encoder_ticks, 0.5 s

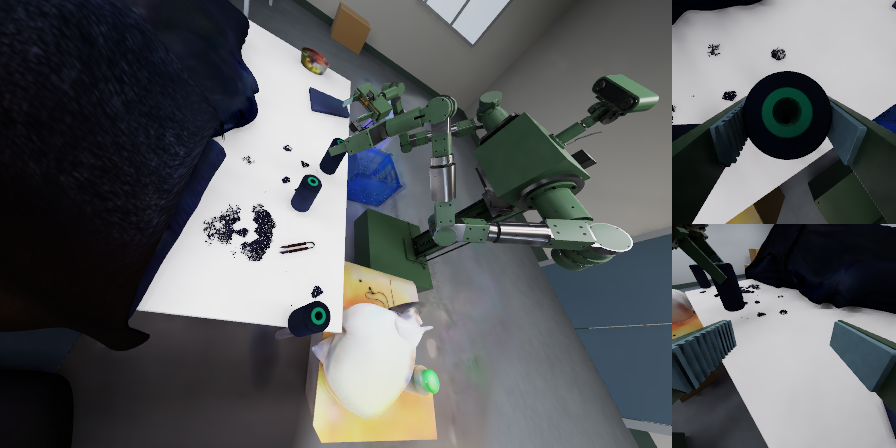R joints 130 -84 -89 -88 51 72 -37, 723 -160 135, 67 67 -33, 71 -71 0, 86. L joints -143 -99 122 -80 -21 96 -7, 777 113 138, 44 -29 -85, -57 -82 0, 57. Torso joints 543. Base. Camera 939 653 495, -35 -55 -76, -90 -4 44
3524,1087,1035,1047,2624,2865,1628,86,416,925,3438,1143,1805,3142,1969,57,543,0,0,2048

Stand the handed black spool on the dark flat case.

3594,1050,1009,1298,2802,2834,1376,86,306,835,3447,1406,1672,3020,2209,16,543,0,0,2048
